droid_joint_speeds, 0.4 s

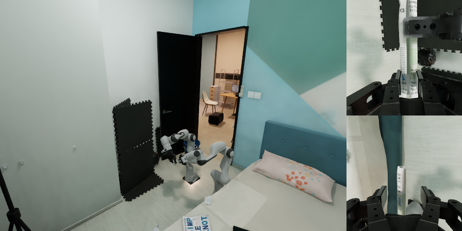R joints 40 -24 -30 -110 28 97 -35, 444 -85 570, 0 64 -77, -1 -77 -64, 50. L joints -1 -30 -14 -122 -56 102 -51, 373 -66 573, 0 -76 -64, 0 -64 76, 20. Camera 1517 1146 1653, -62 -72 -30, -76 65 0

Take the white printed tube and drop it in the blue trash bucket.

[0.00, 0.00, 0.01, -0.02, 0.00, 0.03, 0.01, 0.88, 0.00, 0.00, 0.00, 0.00, 0.00, 0.00, 0.00, 1.00]
